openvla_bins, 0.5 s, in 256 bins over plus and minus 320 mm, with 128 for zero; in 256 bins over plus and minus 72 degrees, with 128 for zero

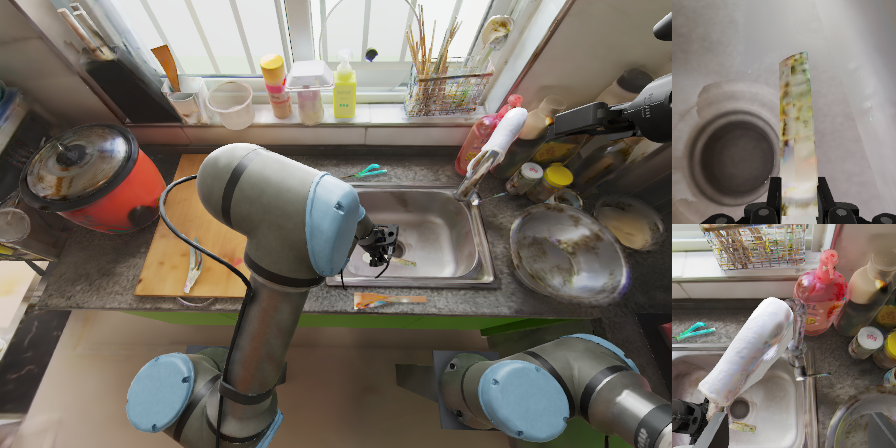R 379 -140 433, 2 -9 100, 100 1 -2, 88. L 170 115 965, 46 49 74, -23 87 -43, 24. Camera 941, -2 -44 -90

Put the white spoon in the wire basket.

128 128 128 128 128 128 255 125 124 120 128 128 128 0
